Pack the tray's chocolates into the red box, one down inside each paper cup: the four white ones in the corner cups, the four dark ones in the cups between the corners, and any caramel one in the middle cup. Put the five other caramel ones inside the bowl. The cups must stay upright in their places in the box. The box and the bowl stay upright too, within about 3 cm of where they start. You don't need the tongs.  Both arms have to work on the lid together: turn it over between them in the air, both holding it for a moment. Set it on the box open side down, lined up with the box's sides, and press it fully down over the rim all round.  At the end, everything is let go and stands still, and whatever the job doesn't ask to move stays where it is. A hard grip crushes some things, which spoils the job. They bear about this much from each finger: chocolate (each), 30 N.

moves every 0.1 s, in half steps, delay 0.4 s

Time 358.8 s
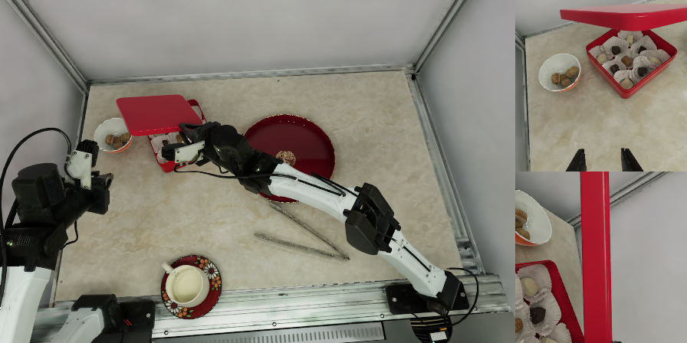C567 R453677356422519560513412545014 L414672317506569572599506486024

R500558532540502467490 L497526480486494499500
R500552528532502472490 L499522484488496501500
R502548524523504482490 L499520486490498501500
R503540520515504489490 L499518488490500501500
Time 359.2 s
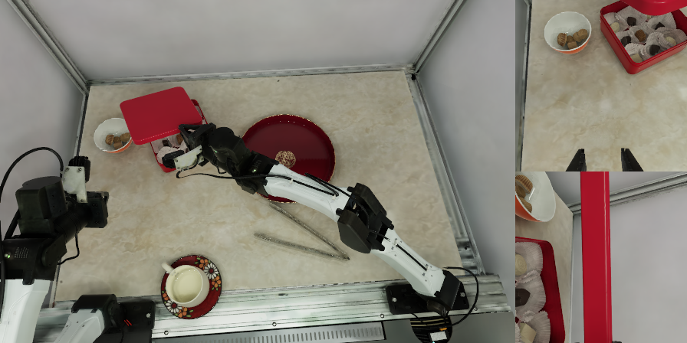C567 R452683358423520561496404526014 L411676310500576565600500499024

R503530520510506495490 L499514492494500500500
R503532518506506496490 L498508496
R505542518504506496490
R505548516502506496490
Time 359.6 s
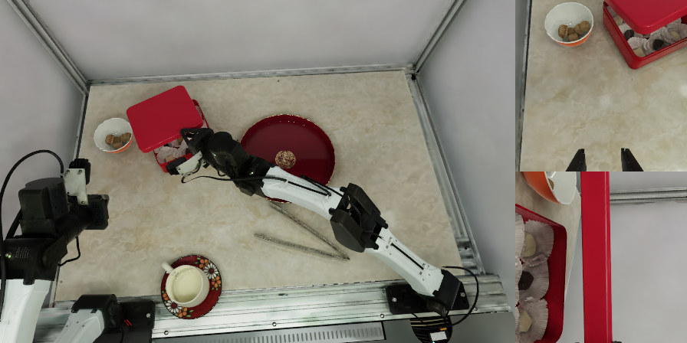C567 R452689359424521562485402514014 L411678308499578563600500501024

R507548517500506496490
R507550517500506496490
R507552515498506494490
R509552515498506494490
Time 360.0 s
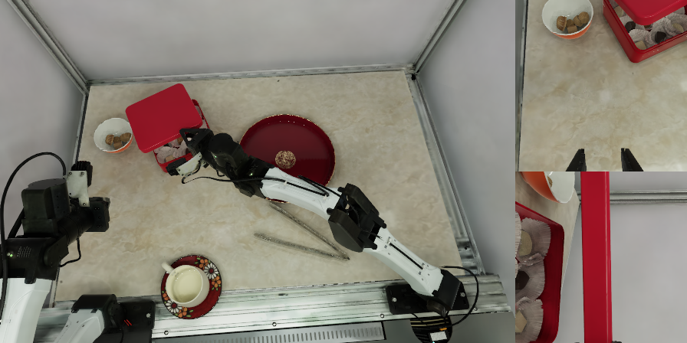C567 R451690359424518563486402511014 L411679307499579561600500501024

R509554513499506492490
R509550513499506492490
R509546515499506492490
R507544513499506492490
